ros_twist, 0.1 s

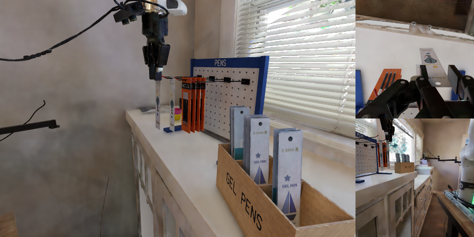R 524 24 237, -2 2 -100, 20 98 2, 33. Camera 163 -463 272, 66 70 -27, 73 -68 0

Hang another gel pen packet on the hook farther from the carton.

twist: {linear: {x: 0.001, y: -0.004, z: 0.002}, angular: {x: 0.00, y: 0.00, z: 0.00}}
gripper: {position: 0.019}
